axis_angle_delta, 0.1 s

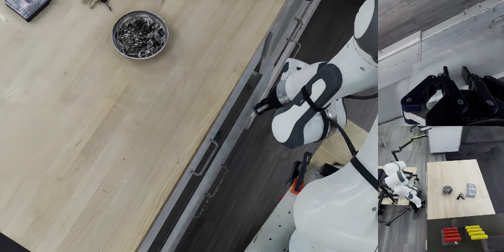R 337 -296 -212, 37 4 -93, 27 95 15, 34. Camera 157 287 1057, 23 -30 -93, -79 -61 0

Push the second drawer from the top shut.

position: 3.0 -0.2 -0.1; rotation: -0.14 -0.99 -0.03 5.0; gripper: 3.4
